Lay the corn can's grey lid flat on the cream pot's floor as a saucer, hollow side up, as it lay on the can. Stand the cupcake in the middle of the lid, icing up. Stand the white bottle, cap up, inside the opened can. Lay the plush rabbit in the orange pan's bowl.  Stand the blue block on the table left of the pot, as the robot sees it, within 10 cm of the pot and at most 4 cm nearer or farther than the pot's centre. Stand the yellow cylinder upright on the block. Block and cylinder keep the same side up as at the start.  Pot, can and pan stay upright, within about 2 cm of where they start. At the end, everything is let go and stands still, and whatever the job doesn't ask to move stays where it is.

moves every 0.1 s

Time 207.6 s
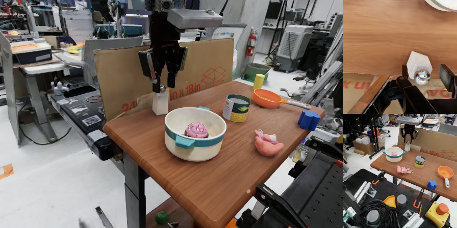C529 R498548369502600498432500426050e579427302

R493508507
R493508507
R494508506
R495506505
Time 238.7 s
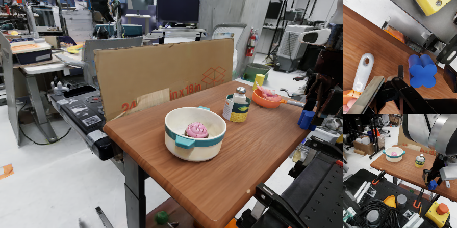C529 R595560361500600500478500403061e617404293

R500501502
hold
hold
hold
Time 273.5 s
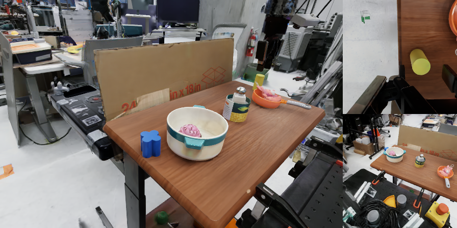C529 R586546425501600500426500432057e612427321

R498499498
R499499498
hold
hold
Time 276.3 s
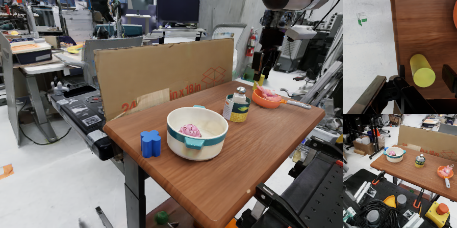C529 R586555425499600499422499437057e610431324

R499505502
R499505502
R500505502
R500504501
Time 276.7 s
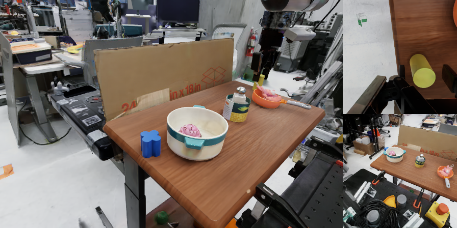C529 R586556425500600500421499439057e610431324

R501502501
hold
hold
R501499501
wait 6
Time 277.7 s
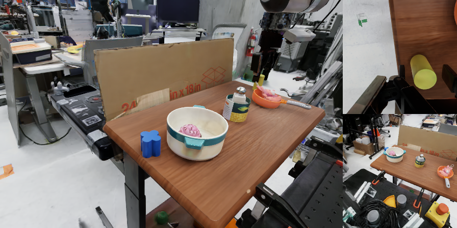C529 R586556425500600500421500439057e610431324

hold
hold
hold
hold
R500500500499500500460
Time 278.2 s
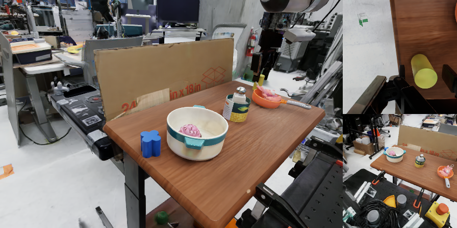C529 R586556425500600500421500439056e610431324

R500500500499500500460
R500500500499500500460
R500500499499500500460
R500501499499500500466
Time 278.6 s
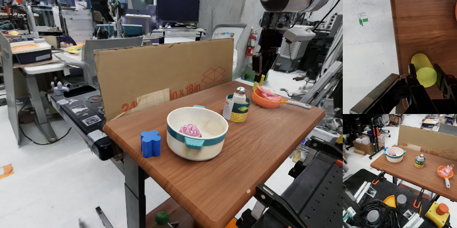C529 R586556426500600500421500439030e610431324

R500501499499500500470
R500501499499500500470
R500501499499500500470
hold
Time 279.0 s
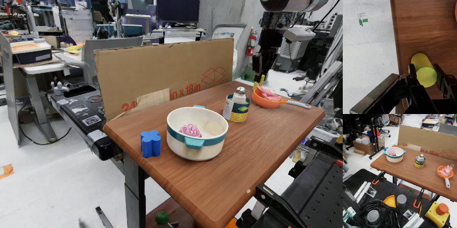C529 R586556426500600500421500439030e610431325

hold
hold
hold
R500491498
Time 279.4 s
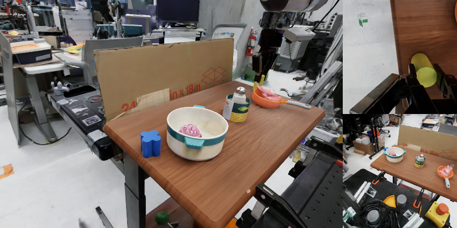C529 R586556426500600500421500439030e610431325

R501481496
R500467497
R500453498
R495446493
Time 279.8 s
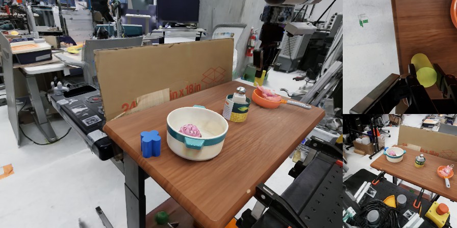C529 R586550426500600499421500439030e610429323

R491444487
R482455476
R474467466
R470480457
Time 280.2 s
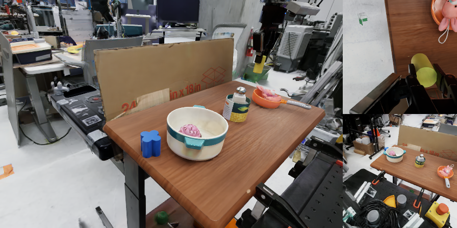C529 R580538423500600499421499439030e610424318

R469488452
R471491451
R472491452
R473491454
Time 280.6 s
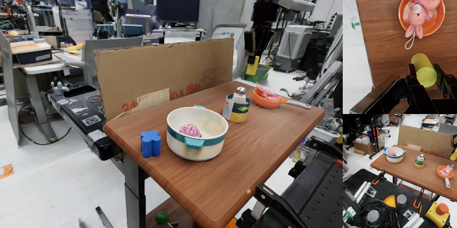C529 R569537412501600497421499439030e607419312

R472491455503500501490
R472491455504500501490
R472491455504500501490
R473491455504500501490
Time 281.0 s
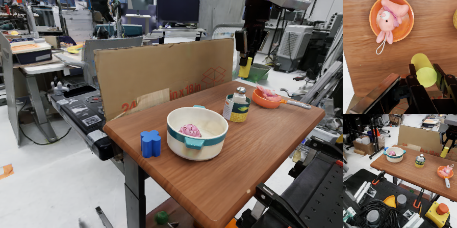C529 R559536401501600497421499439030e605415307

R473491456503500502490
R473491456503500502490
R474491457503501502490
R473492457504501501490
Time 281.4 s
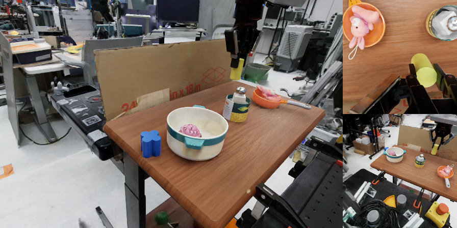C529 R549535390501600496421499439030e603412302

R473492457504500501490
R473492457504500502490
R473492457503500502490
R474492458503500502490
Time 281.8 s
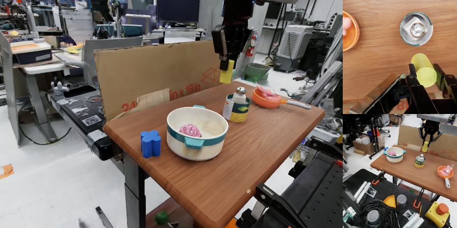C529 R539534378501600497421499439030e601410297

R475492459503500502490
R475493459504500502490
R474493459504500502490
R474493459503500502490
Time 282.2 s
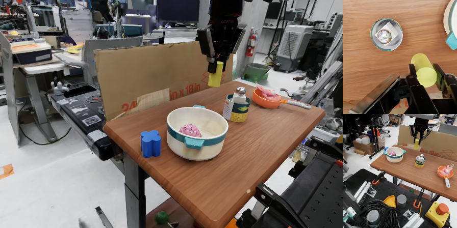C529 R529533368501600497421499439030e599409294

R474493459503500502490
R475493459503500502490
R475493460503500502490
R475493460503500502490
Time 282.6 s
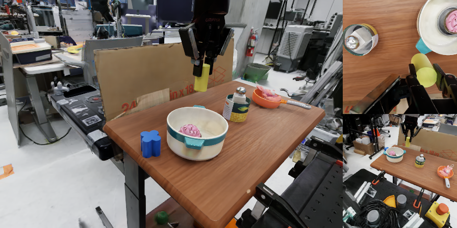C529 R519533357501600497421499439030e597408290

R475493460503500502490
R475494460503500501490
R475494461503500501490
R475493461
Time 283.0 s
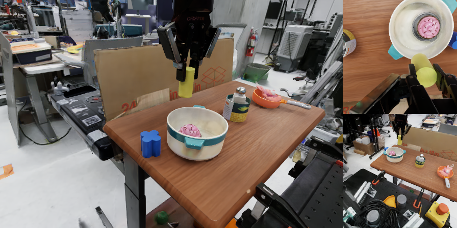C529 R509532345501600498421500439030e595408288

R474493462
R473493463
R472494464
R474501468
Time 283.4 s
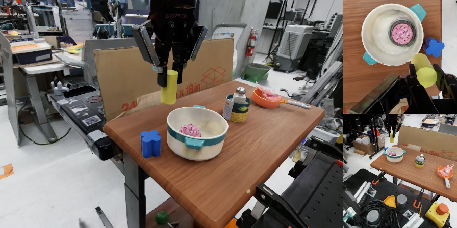C529 R500531334501600499421500439030e592408285

R476509471
R482517480
R486521487
R490524494
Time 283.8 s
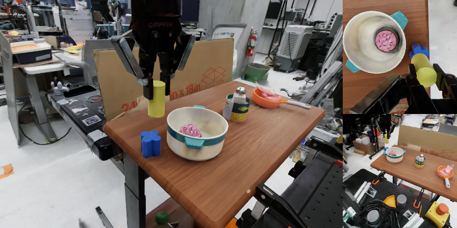C529 R496535327502600499421501439030e589410284

R492523498
R494517500
R495514500501500503490
R495512500501500503490
